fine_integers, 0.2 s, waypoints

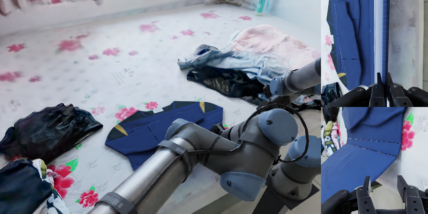R 269 -349 110, 6 86 -51, -3 -51 -86, 43. L 137 12 267, 54 -4 -84, -84 7 -54, 7. Camera -208 392 866, 66 -36 -66, -47 -88 0
26928,-34867,11026,-21066,681,-394,4251,13740,1238,26729,-18205,19816,-5805,671

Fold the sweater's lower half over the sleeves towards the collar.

26975,-34894,11101,-21088,739,-388,4223,14089,1385,28319,-18681,20294,-5167,14
